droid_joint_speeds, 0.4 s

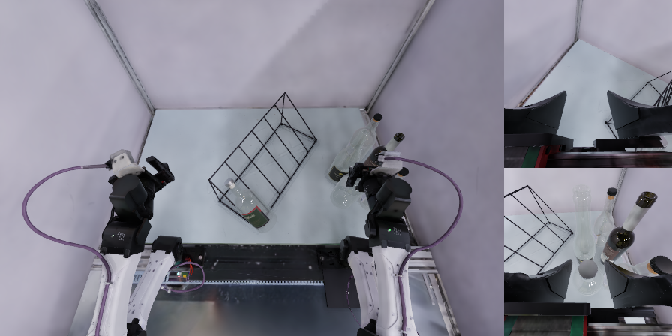R joints -9 24 29 -18 -3 -1, 244 -337 221, 97 -11 -21, -11 -99 1, 68. L joints -5 25 42 -33 -23 -20, 217 343 264, 92 30 -25, 36 -90 25, 86. Camera -121 11 856, 51 3 -86, 1 -100 -2

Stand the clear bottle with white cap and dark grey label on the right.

[0.13, 0.25, 0.74, -0.74, 0.10, 0.03, 0.20, 0.00, 0.00, 0.00, 0.00, 0.00, 0.00, 0.00]
